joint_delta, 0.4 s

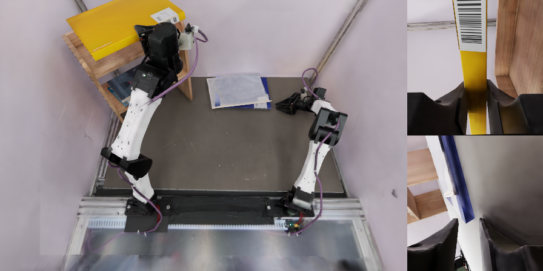R joints -21 148 112 -24 -62 33, 543 -347 19, 54 74 -41, -25 -32 -91, 25. L joints -30 103 137 -36 -54 88, 424 249 553, 91 41 -2, -2 -2 -100, 19. Camera -153 45 938, 48 2 -88, 1 -100 -2

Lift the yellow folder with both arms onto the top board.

R521496501531507543501 L514427265634510487481
